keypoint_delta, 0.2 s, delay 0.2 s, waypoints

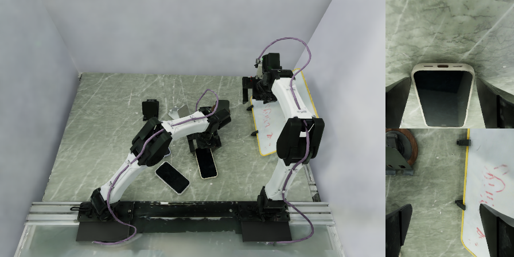R 313 790 640, -2 88 48, 100 1 4, 87. L 97 948 469, -5 99 16, 98 1 22, 87. Camera 965, 4 85 52, 100 -5 0

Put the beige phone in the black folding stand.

R500501499500499502500498502 L500501500504501501495499499
